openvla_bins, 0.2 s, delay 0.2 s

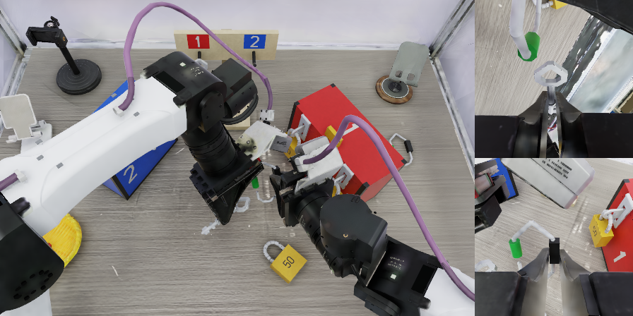R 72 33 598, -41 -65 63, 90 -37 21, 10. L -20 89 577, 37 69 62, 47 44 -77, 7. Camera 720, 2 -48 -88

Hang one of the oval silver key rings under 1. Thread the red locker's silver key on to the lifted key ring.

128 128 128 128 128 128 0 128 128 128 128 128 128 0
